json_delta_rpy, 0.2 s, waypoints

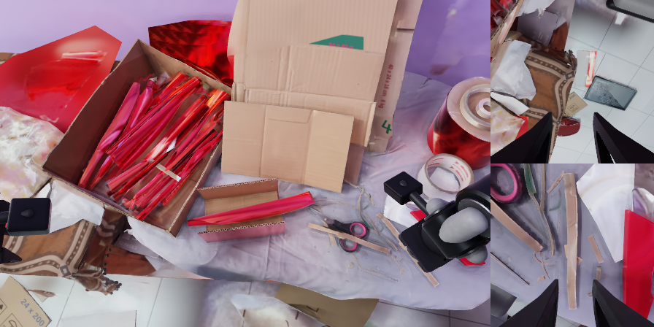R 404 -222 44, 2 0 -100, 55 -84 1, 29. L 336 396 202, 0 0 -100, -97 -24 0, 35. Camera 260 3 664, 42 13 -90, 8 -99 -10

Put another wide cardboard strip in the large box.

{"right": {"position": {"x": -8.0, "y": -0.7, "z": -14.0}, "rotation": {"roll": 0.5, "pitch": 0.2, "yaw": 0.7}, "grip": 0.34}, "left": {"position": {"x": 0.2, "y": -0.4, "z": -0.1}, "rotation": {"roll": -0.5, "pitch": -0.4, "yaw": -0.1}, "grip": 0.41}}
